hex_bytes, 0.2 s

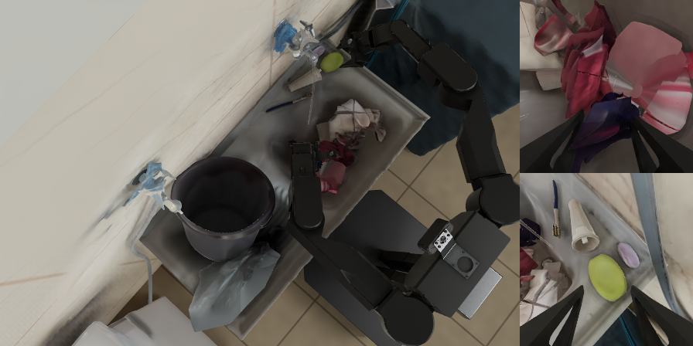R 287 1348 660, -64 77 -3, -13 -7 99, 69. L 196 1492 313, 36 93 9, 2 8 -100, 63. Camera 1615, -1 99 17, 100 1 0

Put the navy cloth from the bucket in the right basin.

8057FD8397D379D80D4CE7FC8128448008008006AD
